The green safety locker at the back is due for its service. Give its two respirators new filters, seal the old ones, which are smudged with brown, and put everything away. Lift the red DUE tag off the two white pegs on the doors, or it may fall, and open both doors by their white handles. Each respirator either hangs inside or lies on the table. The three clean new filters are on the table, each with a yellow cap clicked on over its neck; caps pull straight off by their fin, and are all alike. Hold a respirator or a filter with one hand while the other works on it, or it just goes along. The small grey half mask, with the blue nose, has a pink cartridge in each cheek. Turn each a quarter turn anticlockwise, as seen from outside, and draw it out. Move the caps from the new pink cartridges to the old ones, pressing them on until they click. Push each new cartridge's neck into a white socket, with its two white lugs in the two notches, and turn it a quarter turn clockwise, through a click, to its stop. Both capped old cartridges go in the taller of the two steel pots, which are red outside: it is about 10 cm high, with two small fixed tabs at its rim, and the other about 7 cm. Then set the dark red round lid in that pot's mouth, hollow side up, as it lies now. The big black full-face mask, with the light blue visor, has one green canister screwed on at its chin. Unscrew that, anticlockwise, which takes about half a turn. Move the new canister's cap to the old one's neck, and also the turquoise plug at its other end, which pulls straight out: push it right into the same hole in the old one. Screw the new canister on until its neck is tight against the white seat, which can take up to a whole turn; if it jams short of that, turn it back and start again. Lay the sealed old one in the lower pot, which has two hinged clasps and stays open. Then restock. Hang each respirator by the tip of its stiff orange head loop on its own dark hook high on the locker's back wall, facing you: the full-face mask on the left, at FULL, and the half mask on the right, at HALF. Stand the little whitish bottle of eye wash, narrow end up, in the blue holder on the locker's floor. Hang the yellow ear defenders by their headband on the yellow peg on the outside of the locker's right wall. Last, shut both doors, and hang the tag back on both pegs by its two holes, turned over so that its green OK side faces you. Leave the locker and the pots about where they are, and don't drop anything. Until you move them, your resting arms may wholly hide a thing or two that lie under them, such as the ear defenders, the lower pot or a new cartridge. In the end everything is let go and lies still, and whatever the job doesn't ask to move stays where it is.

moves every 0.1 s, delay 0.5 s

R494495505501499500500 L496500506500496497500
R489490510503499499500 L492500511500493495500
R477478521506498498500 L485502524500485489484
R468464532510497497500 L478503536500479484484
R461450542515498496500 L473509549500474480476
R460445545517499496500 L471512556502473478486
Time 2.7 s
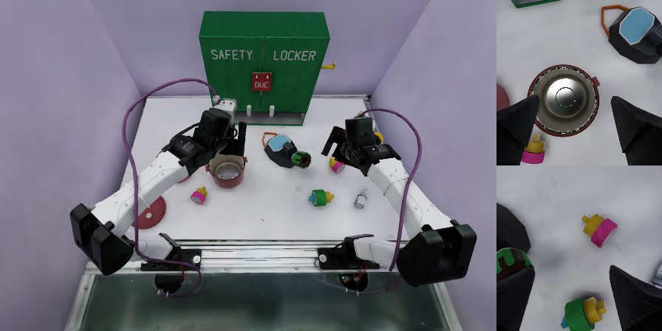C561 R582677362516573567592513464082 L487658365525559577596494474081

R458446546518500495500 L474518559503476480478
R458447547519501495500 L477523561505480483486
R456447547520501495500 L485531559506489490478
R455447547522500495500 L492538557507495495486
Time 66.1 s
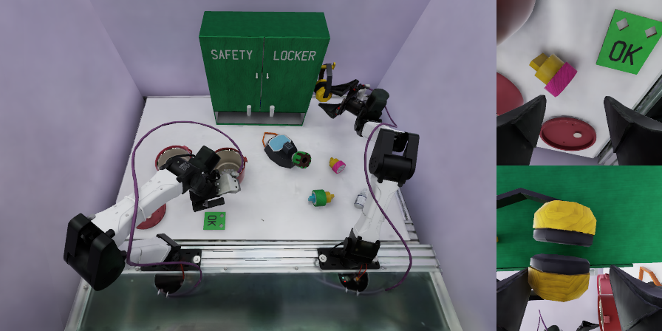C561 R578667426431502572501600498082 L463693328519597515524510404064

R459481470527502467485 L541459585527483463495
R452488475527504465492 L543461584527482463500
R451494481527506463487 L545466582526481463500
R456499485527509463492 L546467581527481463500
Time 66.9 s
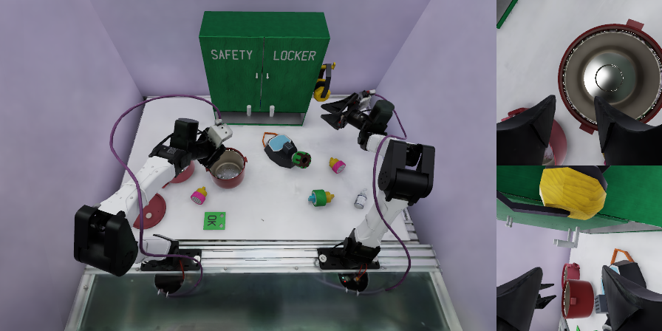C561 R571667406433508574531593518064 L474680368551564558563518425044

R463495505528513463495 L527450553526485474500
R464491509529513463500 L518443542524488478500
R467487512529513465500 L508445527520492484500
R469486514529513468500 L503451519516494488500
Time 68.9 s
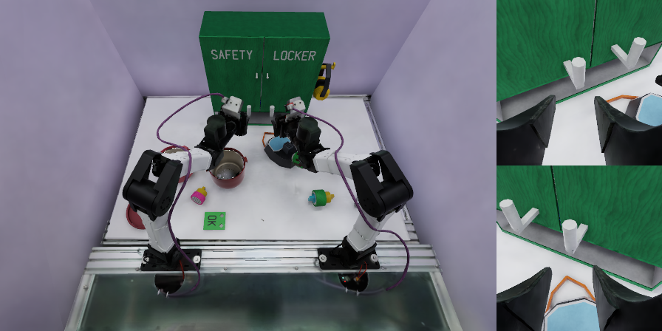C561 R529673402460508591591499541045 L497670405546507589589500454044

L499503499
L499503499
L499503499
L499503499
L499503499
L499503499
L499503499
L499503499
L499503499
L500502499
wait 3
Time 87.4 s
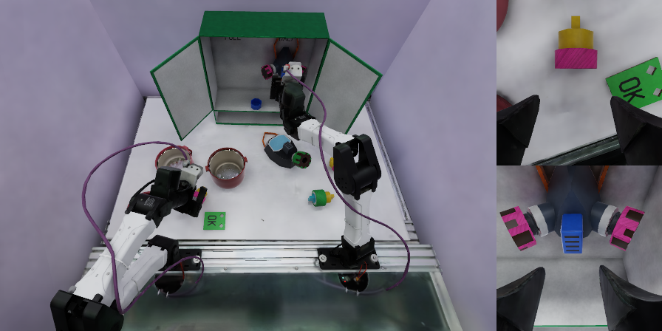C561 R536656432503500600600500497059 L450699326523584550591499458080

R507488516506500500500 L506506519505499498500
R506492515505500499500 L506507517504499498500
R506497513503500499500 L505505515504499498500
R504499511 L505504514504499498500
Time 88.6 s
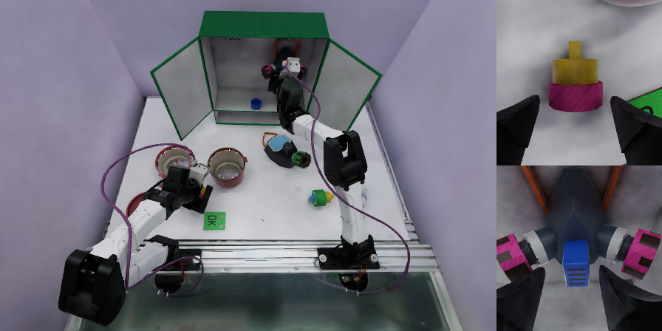C561 R535655443504491599600503496059 L453710332524585547590498457080

R504505504499499497500 L501498505
R504505503 L501498505
R503504503 L500499503
R502503501
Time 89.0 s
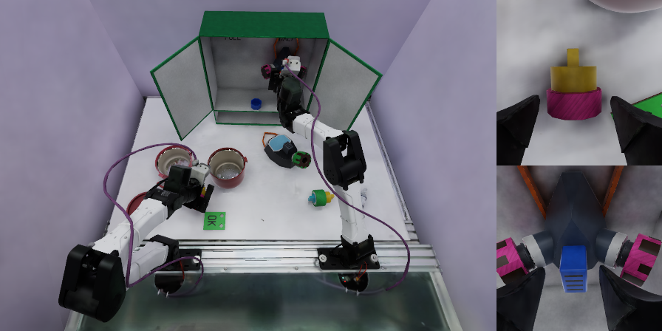C561 R536655444505490599600504496059 L454711333524585548590498457080

hold
R499497499
R499497499
R499497499
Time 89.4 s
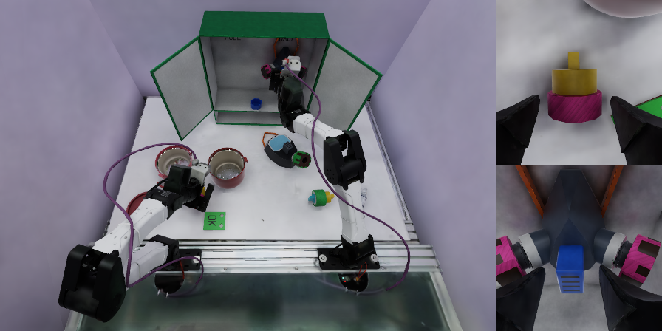C561 R536656445504491600600502496059 L454711334524584549590499457080

R499497499
R499497499
R499497499
R499497499
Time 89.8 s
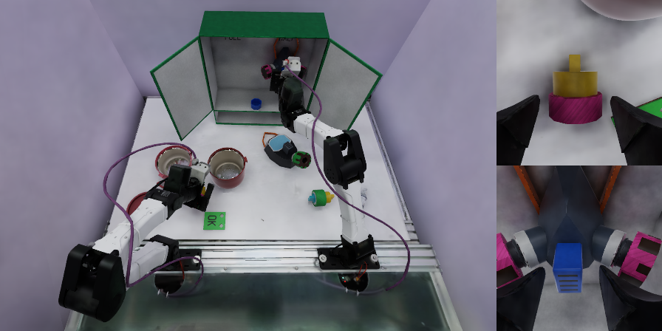C561 R537657445503492600600500497059 L454711334524583550591499458080

R500497499
R500497499
R501498499
R500498499
R501498499
R501498499
R501498500
R501498500
R501498500
R501498500501500501460 L500500500500500500460
R501498499501500501460 L500500500499500500460
R501498499501500501460 L500500500499500500460
R500498499500500501477 L501500500500500500460
R500498499500500501477 L501500500500500500460
R500498499501500501477 L500500500500500500460
R500498499
hold
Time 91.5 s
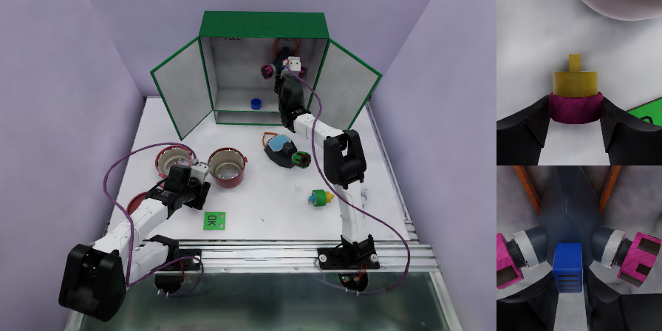C561 R537657445503492600600500497024 L454711334524583550591499458051

hold
hold
hold
hold
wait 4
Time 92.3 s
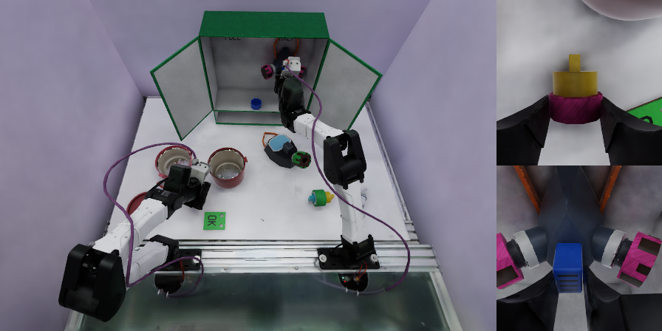C561 R537657445503492600600500497024 L454711334524583550591499458051

hold
hold
hold
hold
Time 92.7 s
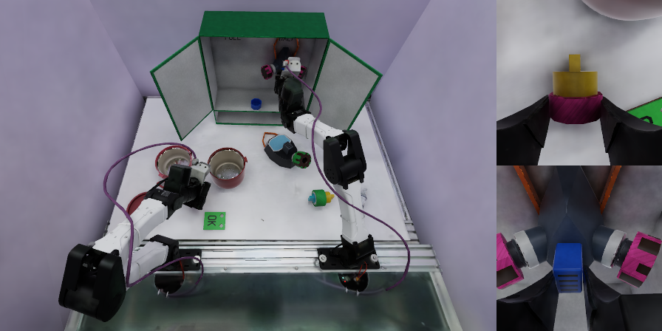C561 R537657445503491600600501497024 L454711334524583550591499458051

R500496499
R499492499
R499490498
R498488498
R499487497
R499485497
R499483497
R499481497
R499479497
R498477497
R498478497
R498478498503500500490
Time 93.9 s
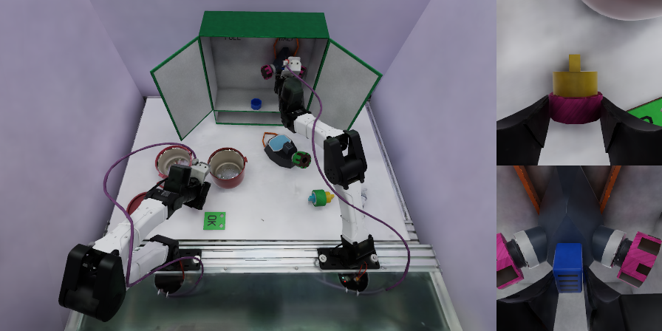C561 R537657445503492600600501497024 L454711334524583550591499458051

R498478498503500500490
R498478498504500500490
R498478498504500500490
R498478498504500500490
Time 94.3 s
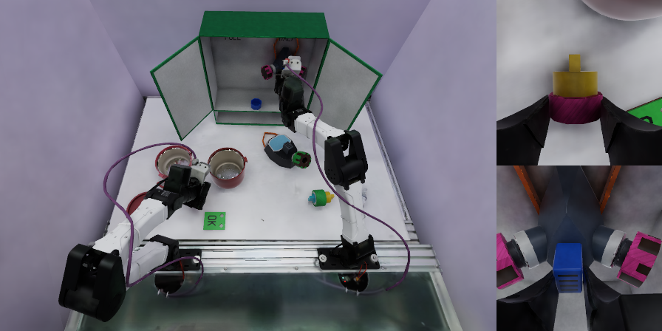C561 R537657445503494600600501497024 L454711334524583550591499458051

R498478498504500500490
R498479499504500501490
R498479500504500501490
R498480500505499501490
R497480500505499501490
R498482500505499501490
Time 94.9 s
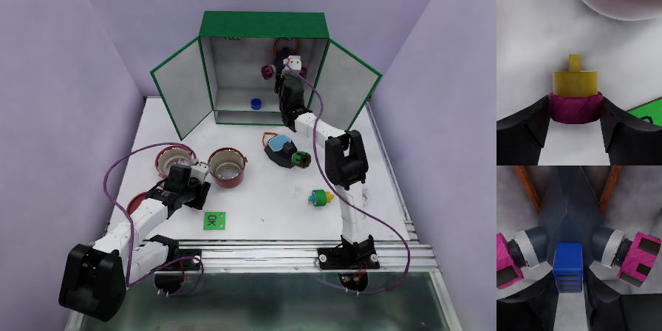C561 R537657444503494600600500497024 L454711334524583550591499458051

R499483500505500502490
R500486500505500502490
R501490500504500501490
R501493500503500501490
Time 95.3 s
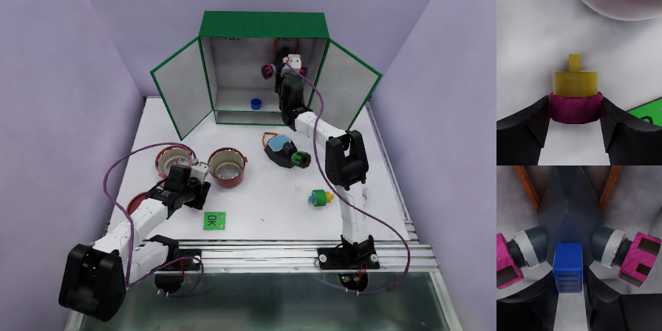C561 R537656444503496600600500497024 L454711334524583550591499458051

R501496500
hold
hold
R501502500
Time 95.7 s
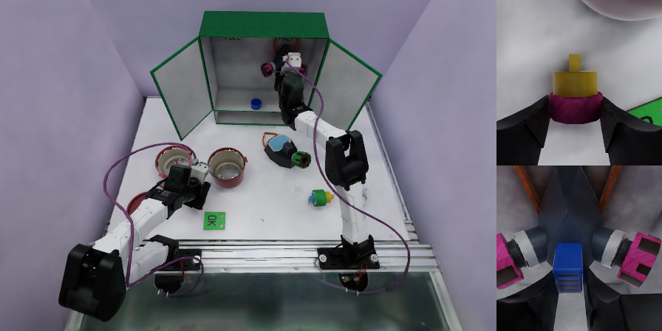C561 R536653444503493600600500497024 L454711334524583550591499458051

R500503500
R500503500
R500503500
R500503500
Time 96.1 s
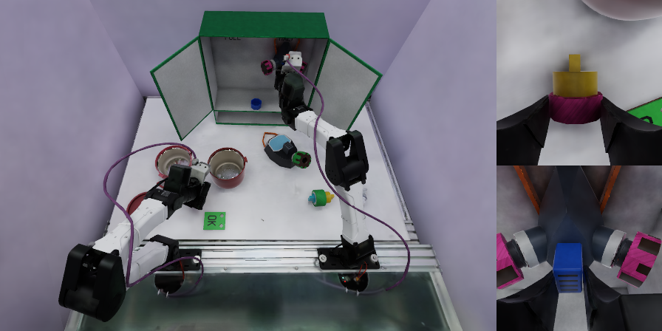C561 R537651444503491600600501497024 L454711334524583550591499458051

R500503500
R500502498
R500500496
R500499493
R500500491
R500505489
R499509489
R498509491
R498509491
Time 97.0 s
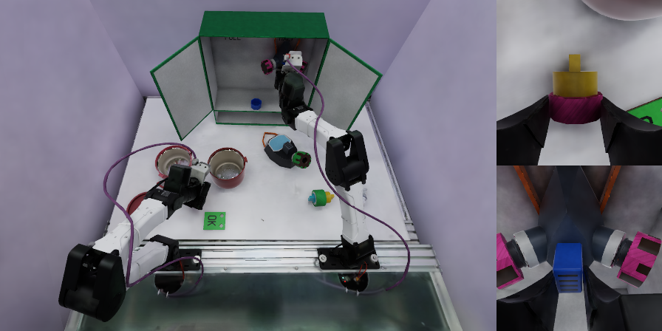C561 R537650444503490599600502497024 L454711334524583550591499458051

R498509490
R498509491
R498509490
R498510490
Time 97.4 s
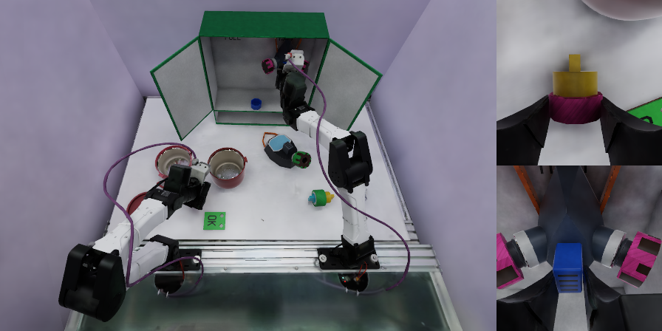C561 R537648441503490599600502497024 L454711334524583550591499458051

R498510491
R498509491
R498509491
R499510491
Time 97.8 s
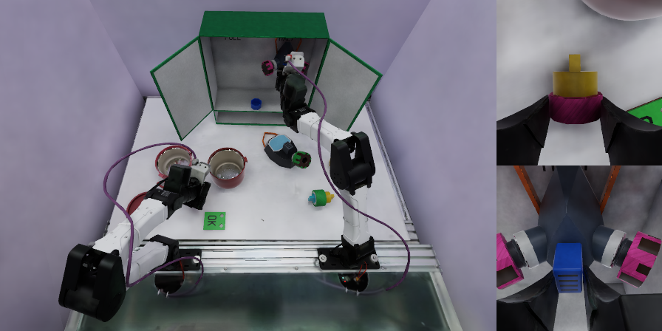C561 R537648439503490599600501497024 L454711334524583550591499458051

R499509493
R499509496
R499509498
R499509498
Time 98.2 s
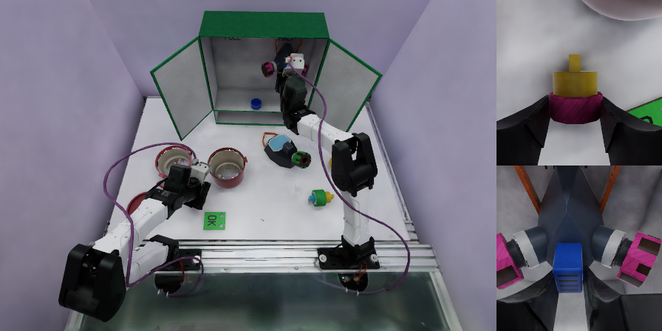C561 R537648437503490599600502497024 L454711334524583550591499458051

R499510498
R499509498
R499508499
R500507500
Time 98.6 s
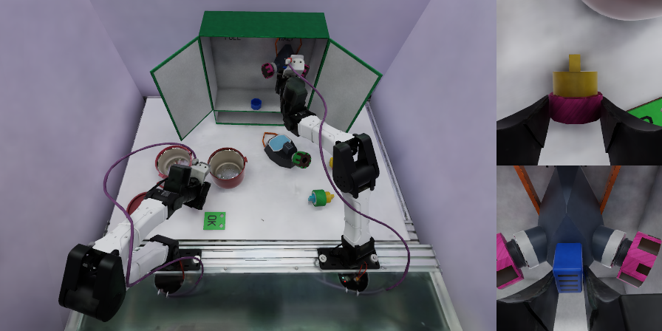C561 R537648435503491600600502497024 L454711334524583550591499458051

R500504500
R500504500
R500504501
R500503501
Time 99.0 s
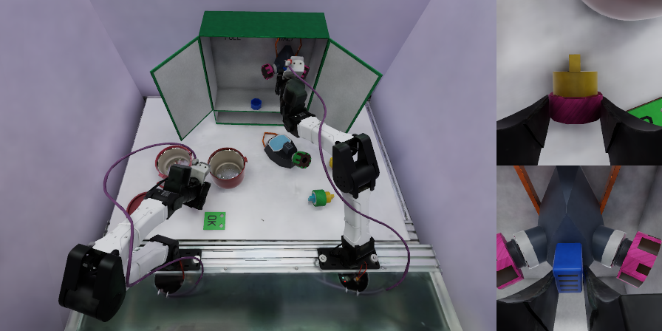C561 R536649435503490599600502497024 L454711334524583550591499458051

R500502501
R500502501
R500502501
R500502501
R500502501
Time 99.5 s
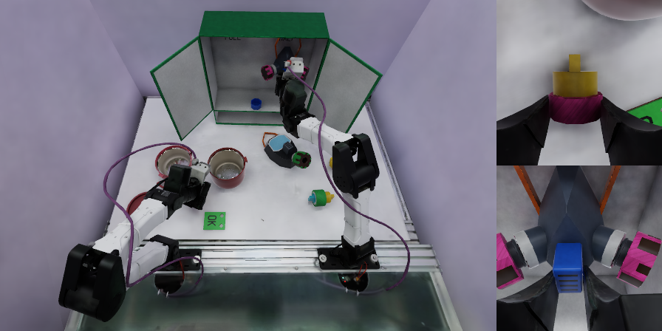C561 R536650435503491600600501497024 L454711334524583550591499458051

R500502501
R500502501
hold
R500502500
R500502501
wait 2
R500502500
L500494500
L500489499
L501476499
L501463500
L509456497502499499490
L516458491502498499490
L526474479499496500490
L530486474498494500490
L529493475498491500490
L530494480500488499490
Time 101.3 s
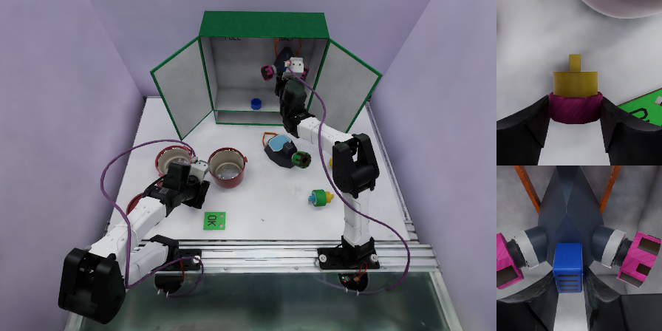C561 R536650435503491600600501497024 L454705334524584549591499458051

L531493485502486499490
L535493487503485498490
L525493494503486498490
L526492497504485497490
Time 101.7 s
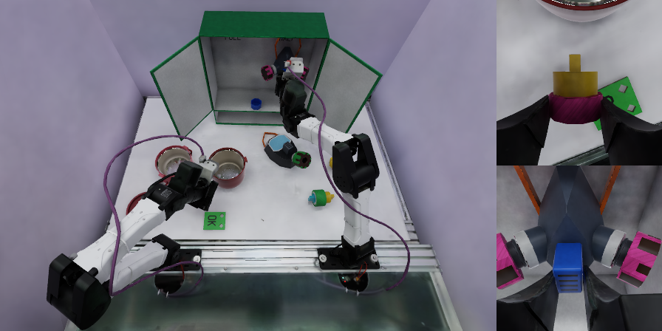C561 R536650435503491600600501497024 L464698328526584547589498454051

L530492498504485497490
L538492496504486498490
L531492497503490498490
L530492501504488497490
